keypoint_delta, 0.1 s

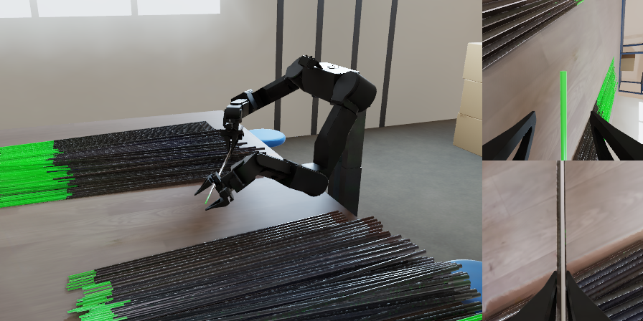R -46 665 1929, -7 86 -51, -99 -1 13, 9. L -127 671 1448, -82 55 -13, -56 -82 9, 60. Camera 805, 0 34 94, 100 0 0

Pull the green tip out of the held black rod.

R499500514490502503508502501 L499498495503504498498496500
